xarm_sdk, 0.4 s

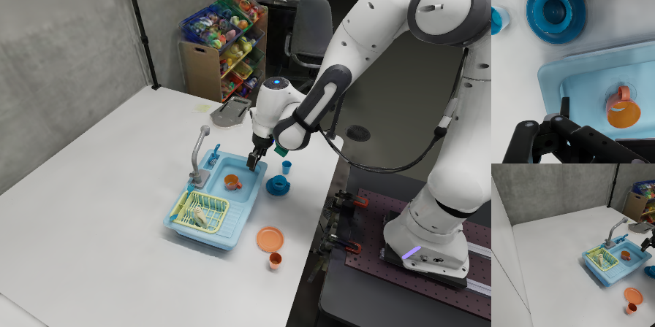R 526 -95 178, 12 -1 -99, 9 100 0, 86. Camera 295 543 907, 27 -62 -74, -92 -40 0
arm.set_servo_cartesian([526.4, -94.6, 177.6, 179.7, 7.1, 174.8])
arm.set_gripper_position(829)

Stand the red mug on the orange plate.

arm.set_servo_cartesian([604.0, -55.7, 134.7, 180.2, -0.1, 168.5])
arm.set_gripper_position(850)
